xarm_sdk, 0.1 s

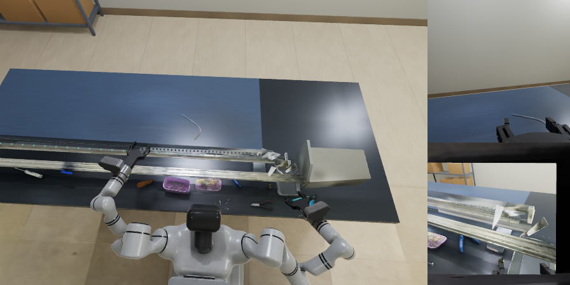R 250 -407 158, 75 33 -57, 39 -92 -2, 66. L 427 337 269, 93 -23 -27, -24 -97 2, 66. Camera -95 -34 1325, 47 2 -88, 5 -100 0
right.set_servo_cartesian([249.7, -407.2, 158.2, -177.9, -55.6, 21.4])
right.set_gripper_position(850)
left.set_servo_cartesian([427.0, 337.5, 268.8, 176.6, -74.2, -10.5])
left.set_gripper_position(850)

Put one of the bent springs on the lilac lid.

right.set_servo_cartesian([264.5, -377.4, 153.2, -170.2, -54.8, 17.6])
